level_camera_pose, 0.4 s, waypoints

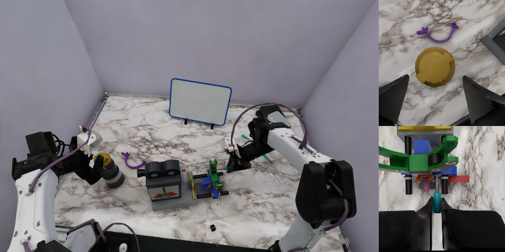R 176 696 358, -74 66 -12, -15 1 99, 10. L -306 637 338, 45 63 63, 81 1 -59, 86. Camera 810, 2 78 63, 100 -3 0
R544674339426566488485501599010 L423659334545563563581501441086

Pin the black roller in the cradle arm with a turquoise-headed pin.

R544673339425565488485500599000 L424659334545564562581500441087
